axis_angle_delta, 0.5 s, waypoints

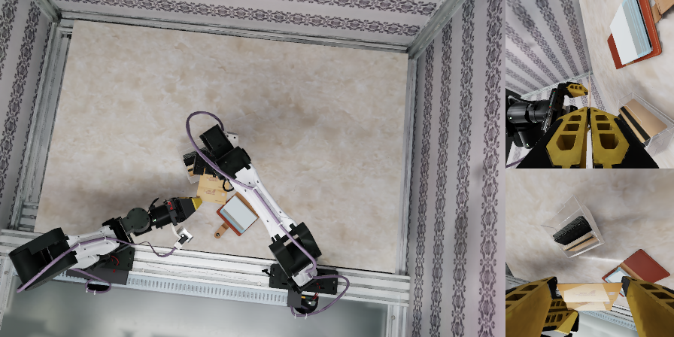R 275 -22 142, 5 28 -96, -1 -96 -28, 84. L 182 22 129, 49 -85 -18, 16 29 -94, 1. Camera 55 -150 1451, 18 2 -98, 11 -99 0

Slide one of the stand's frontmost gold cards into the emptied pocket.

right position: 0.3 -1.6 1.1; rotation: -0.44 0.04 -0.90 1.8; gripper: 8.0
left position: 0.1 0.6 -0.2; rotation: -0.33 0.91 0.26 5.5; gripper: 0.0
